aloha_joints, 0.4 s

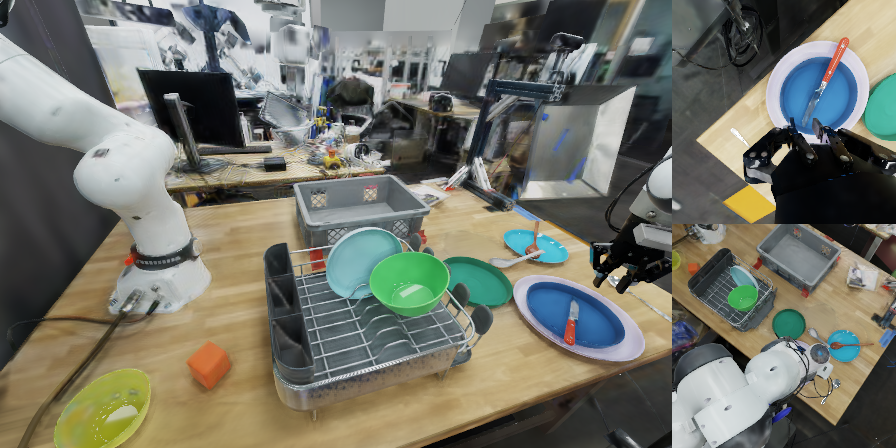R joints -28 21 7 -144 1 162 17, 417 -150 97, -4 5 -100, 64 76 1, 37. Camera 170 565 528, 81 -24 -54, -27 -96 2
[-0.483, 0.362, 0.121, -2.512, 0.018, 2.827, 0.305, 0.42]

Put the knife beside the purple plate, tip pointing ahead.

[-0.395, 0.239, 0.156, -2.599, 0.138, 2.763, 0.548, 0.42]
